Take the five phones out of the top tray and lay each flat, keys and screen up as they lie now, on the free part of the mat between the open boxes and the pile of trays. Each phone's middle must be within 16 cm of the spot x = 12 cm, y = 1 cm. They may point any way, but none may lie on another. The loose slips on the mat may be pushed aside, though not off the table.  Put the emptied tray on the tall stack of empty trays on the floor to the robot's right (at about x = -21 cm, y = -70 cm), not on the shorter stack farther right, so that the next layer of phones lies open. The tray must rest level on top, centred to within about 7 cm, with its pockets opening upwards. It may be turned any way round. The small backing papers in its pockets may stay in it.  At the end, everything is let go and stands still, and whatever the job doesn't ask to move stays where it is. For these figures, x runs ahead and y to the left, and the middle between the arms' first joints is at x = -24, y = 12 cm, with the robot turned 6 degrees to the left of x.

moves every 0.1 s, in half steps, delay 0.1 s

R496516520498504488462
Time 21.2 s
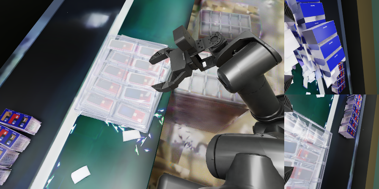C563 R504632333419558495494500600094e603634290 L450599147431558544553499585095e563578088

R492532540499510475462
R488542550497514463467
R486546550496518455482
R486544548496518453500
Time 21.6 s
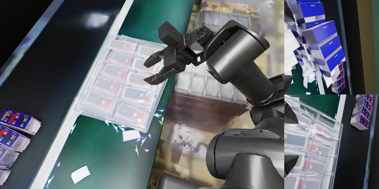C563 R502639342431573500503502600059e601626303 L450599147431558544553499585095e563578088

R493544544495518451500
R500554552495524445500e446316609
R494564554495526437500e403326612
R492578542495524443500e398364588
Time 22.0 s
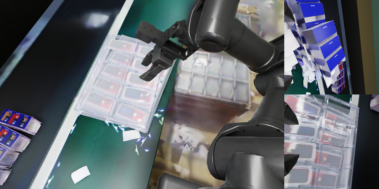C563 R501647349452587505513502599057e595605320 L450599147431558544553499585095e563578088

R494588533496520453500e407406565
R500564519496512472500e443454532
R510530505496504489500
R504504501
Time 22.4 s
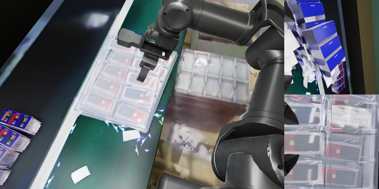C563 R500658354474596506523500597057e583589331 L450599147431558544553499585095e563578088

hold
hold
R499522509
R497544518500502500500
R501554510
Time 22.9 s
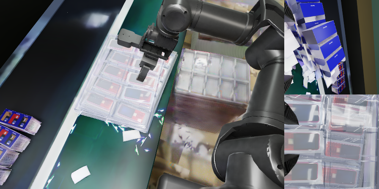C563 R499661355474596506523500597057e582590331 L450599147431558544553499585095e563578088

R504554501
R503550497
R505548496
R504534499e498490501
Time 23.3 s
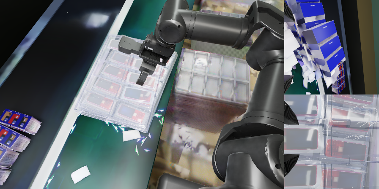C563 R499671356474596506524500597057e582590331 L450599147431558544553499585095e563578088

R503520497e498488501
R501506497499500498460
R500502500500500500460
R499498503500500500460
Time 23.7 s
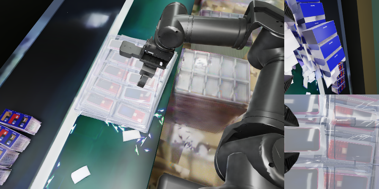C563 R500675356475597506524500597049e582589331 L450599147431558544553499585095e563578088

R498498501500500500460
R498498501500500500460
R498498501500500500460
hold
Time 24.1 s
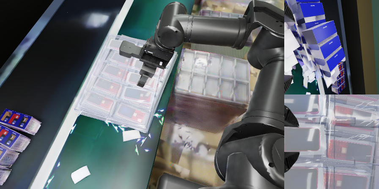C563 R499675356475597506524500597047e582589331 L450599147431558544553499585095e563578088

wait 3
R500484500
R498468501
R490440501
R489420499
R476430455
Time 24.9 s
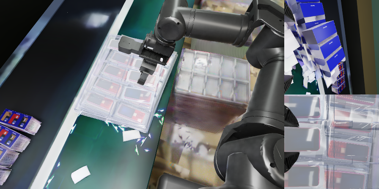C563 R500667355476597505524501597047e582588331 L450599147431558544553499585095e563578088

R465450408
R466480378
R471498373503500501490
R476506367500502500490
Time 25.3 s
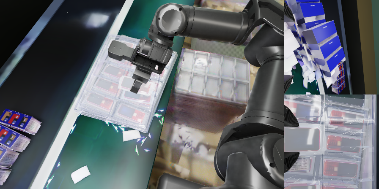C563 R493658337474596507526500597047e580587332 L450599147431558544553499585095e563578088

R476508363
R475508365499502498490
R476508363499502498490
R478508360499502498490
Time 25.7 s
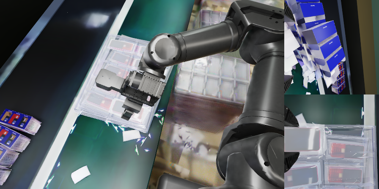C563 R486658311474596508529500596047e574586334 L450599147431558544553499585095e563578088

R478506360499504498490
R479506360499504498490
R480506362499502498490
R480508362497502499490
